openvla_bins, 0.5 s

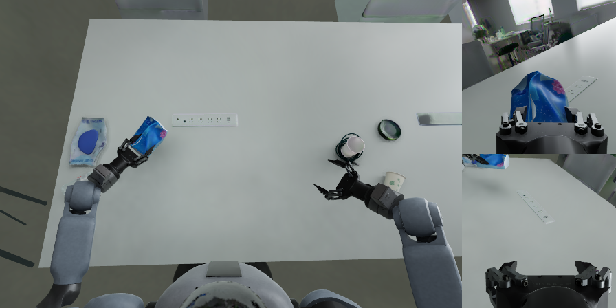R 299 61 884, -55 -32 77, 56 -83 5, 91. L -314 -52 1011, 51 -63 59, 75 66 6, 61. Camera 1090, 3 -34 -94

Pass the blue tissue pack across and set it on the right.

77 95 128 135 128 69 223 220 140 121 137 155 172 134
